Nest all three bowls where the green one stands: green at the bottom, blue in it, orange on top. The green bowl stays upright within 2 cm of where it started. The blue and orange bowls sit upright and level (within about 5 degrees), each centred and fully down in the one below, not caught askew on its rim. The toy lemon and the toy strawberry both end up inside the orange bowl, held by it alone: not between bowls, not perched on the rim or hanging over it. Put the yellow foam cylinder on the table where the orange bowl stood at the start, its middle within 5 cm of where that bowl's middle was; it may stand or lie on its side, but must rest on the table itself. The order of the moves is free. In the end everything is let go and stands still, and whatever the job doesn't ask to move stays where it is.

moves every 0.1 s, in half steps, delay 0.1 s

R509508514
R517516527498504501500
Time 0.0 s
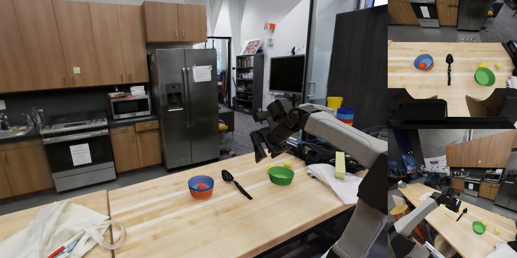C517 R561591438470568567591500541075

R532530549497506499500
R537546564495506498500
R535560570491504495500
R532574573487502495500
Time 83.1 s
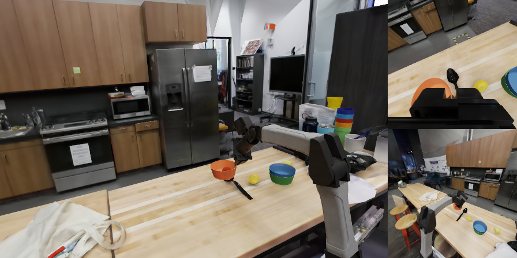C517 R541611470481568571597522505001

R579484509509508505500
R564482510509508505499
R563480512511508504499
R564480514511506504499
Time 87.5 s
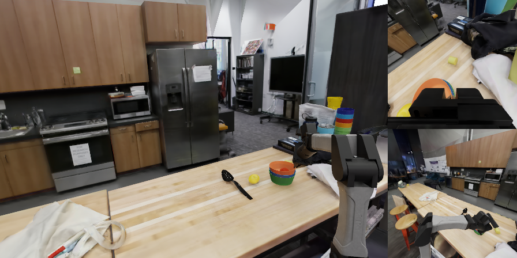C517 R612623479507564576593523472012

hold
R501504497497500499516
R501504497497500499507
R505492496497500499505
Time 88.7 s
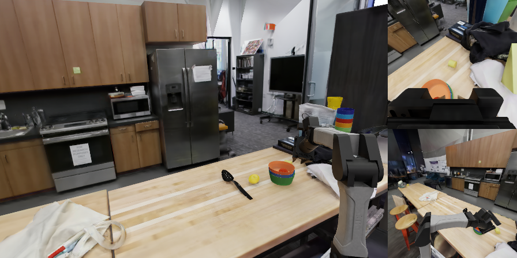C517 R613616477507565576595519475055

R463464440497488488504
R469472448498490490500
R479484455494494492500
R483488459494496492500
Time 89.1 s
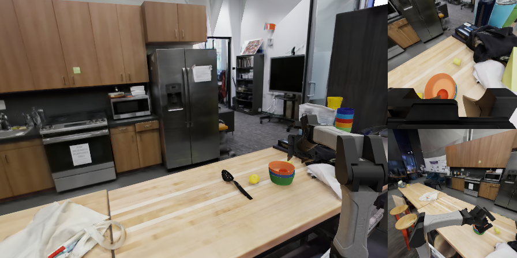C517 R608612473504564577597516481059

R484486461494496492500
R482482458496496491500
R483480455496496491500
R486478456498498492500
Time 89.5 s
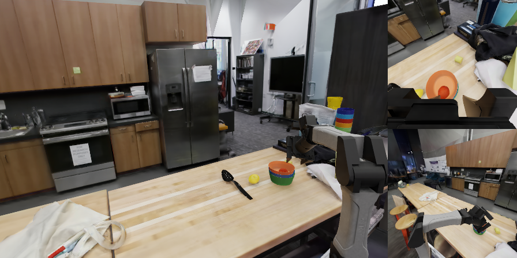C517 R606613471503565576598514484059

R491480462497500493500
R494482468497500495500
R496484473497502495500
R496484473
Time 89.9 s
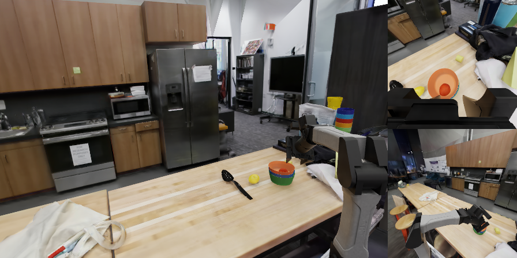C517 R606612470503565576598513485059

R496484473
R494484474
R496486478
R497490484
R500498491
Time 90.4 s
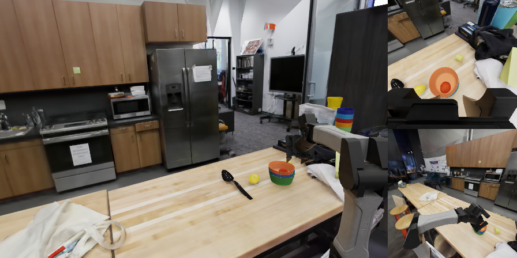C517 R605609467505565576598511484059

R501506497
R500506500
R499504503
R499504503
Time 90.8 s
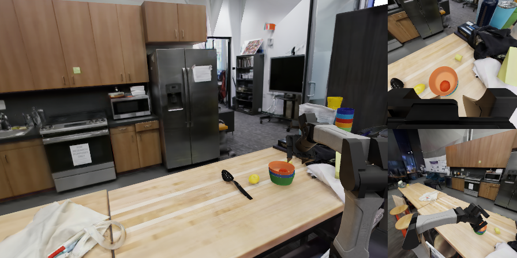C517 R605610466506566575598510484059

R499504503
hold
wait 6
R486506502500496500515
R470510503499492498515
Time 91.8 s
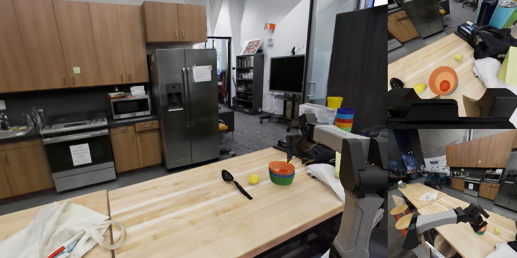C517 R605610466505566575598510484067

R444520502501486497507
R428522503502482495500
R440516504505486496500
R441506510510486493500
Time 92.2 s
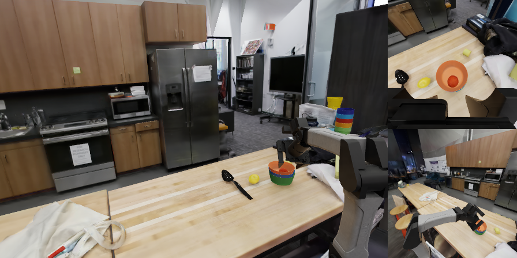C517 R593617464498570571599509494074

R441500515513486494500
R430502515514484493500
R425504515513482494500
R432504516513484494500
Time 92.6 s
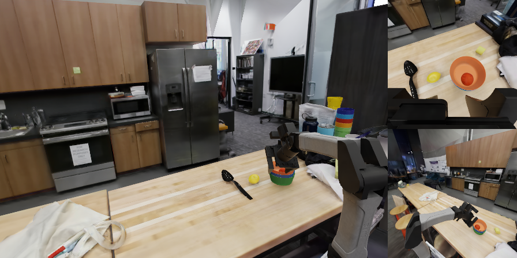C517 R581621463492570571600506505074

R445502519513488494500
R464502521512494497500
R470506521509496496500
R474508521507496497500
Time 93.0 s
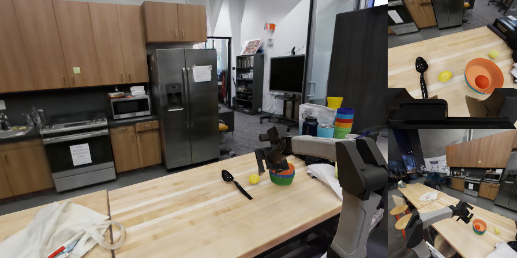C517 R573621463488568573599504512074

R475510518505496497500
R477510517504496498500
R482510517
R486506518505498497500
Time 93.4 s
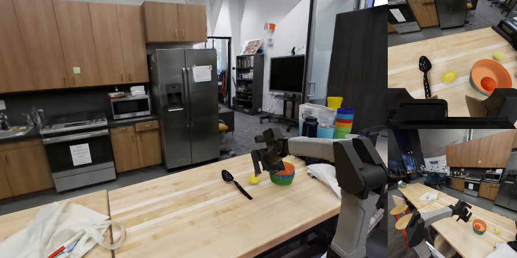C517 R569623463487568572599503515074

R486504518506498499500
R486504518506498499500
R483506517505498497500
R485506516
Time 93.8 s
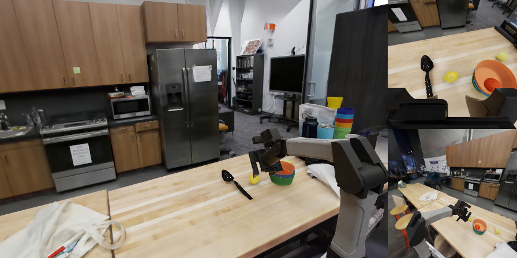C517 R567623463486568572598502517074

R492506515
R499504516
R501502517
R501502517
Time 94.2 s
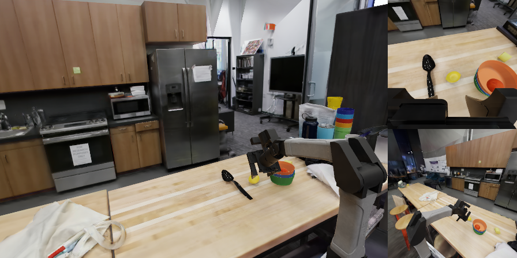C517 R566624463486568572598502518074

R501502517
R501502515
R501500511
R501498506
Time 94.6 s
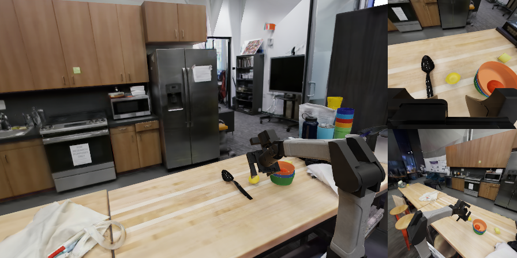C517 R566625465486567573598501518074

R501496502
hold
hold
hold
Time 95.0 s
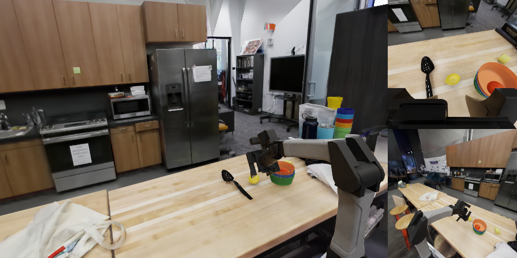C517 R566624465486567573598501517074

R499502516
R497508530497502499500
R492516559494502496500
R488514578493504494500
R493502565496504495500
R501514544491504495500
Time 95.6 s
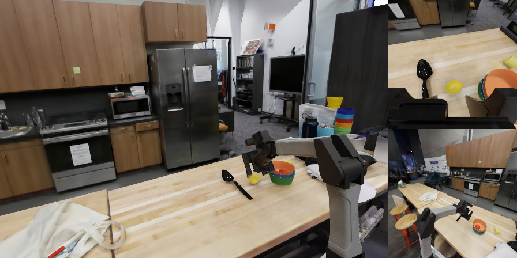C517 R562629476488568572599500517074

R508528527487504495500
R509540520484502494500
R513550509482502495500
R513546499482502495500
